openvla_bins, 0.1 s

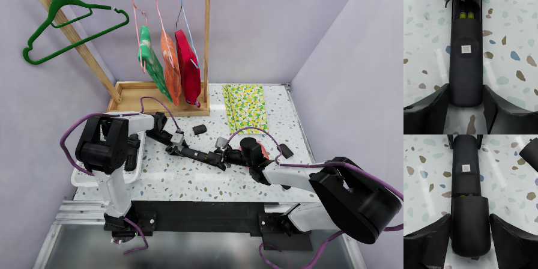R 58 104 689, -85 -8 52, 34 -85 41, 50. L -83 81 731, 85 46 26, -30 83 -47, 46. Camera 703, 0 -47 -88

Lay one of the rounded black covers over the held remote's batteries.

128 129 129 127 128 128 26 128 128 128 128 128 128 0
